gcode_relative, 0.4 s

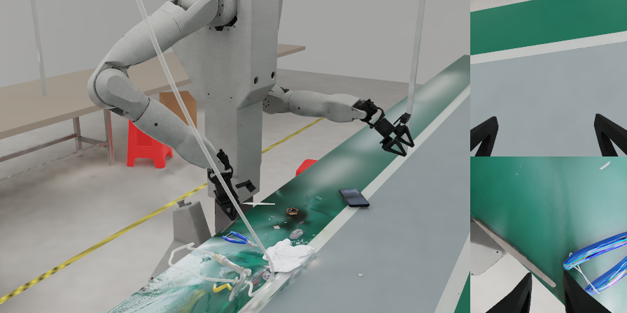R 175 -272 59, 14 19 -97, 76 -65 -2, 28. L 600 287 229, 80 6 -60, -3 -99 -15, 89. Base. Camera 1112 -1623 879, -53 78 -34, 83 56 0

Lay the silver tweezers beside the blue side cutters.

T1 G91 G1 X-23.1 Y24.7 Z1.4 A1.7 B-2.2 C29.0 S29.0
